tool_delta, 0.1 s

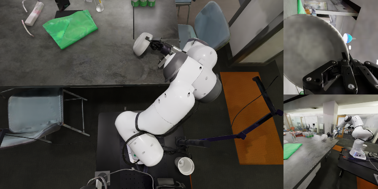R 34 748 623, -89 -25 38, 22 -97 -12, 6. Camera 903, 0 95 31, 100 0 0

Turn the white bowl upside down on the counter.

R503492495503501503495
